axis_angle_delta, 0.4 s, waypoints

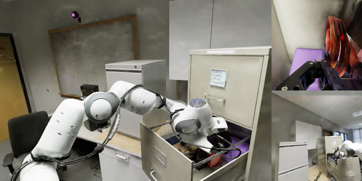R 633 -497 251, 42 -22 -88, 46 89 0, 31. Camera -168 -547 789, 80 54 -26, 54 -84 -5

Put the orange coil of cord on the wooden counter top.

position: -6.5 -0.2 10.9; rotation: -0.68 0.57 -0.46 4.3; gripper: 0.0
